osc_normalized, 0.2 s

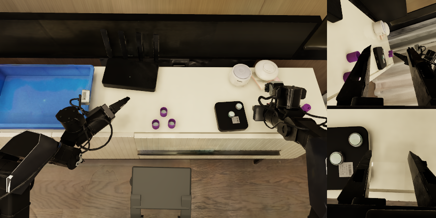R 546 -342 84, 64 3 -77, 4 -100 -1, 42. L 521 123 144, 70 -71 -5, -22 -29 93, 41. Camera 150 1 854, 44 0 -90, 3 -100 2

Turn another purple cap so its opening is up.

[-0.003, -0.131, 0.006, -0.008, 0.002, -0.049, 0.16, 0.000, 0.000, 0.000, 0.000, 0.000, 0.000, 0.17]
